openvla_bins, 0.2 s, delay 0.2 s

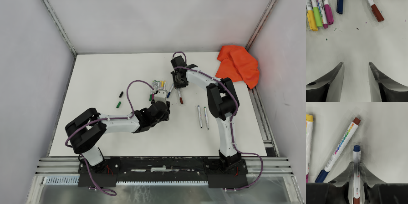R 150 -91 1104, -4 4 100, 98 -17 5, 9. L 64 45 977, 42 -38 82, 91 18 -38, 34. Camera 949, -3 -49 -87

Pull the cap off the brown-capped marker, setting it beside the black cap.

124 135 121 131 123 156 0 128 128 128 128 128 128 101
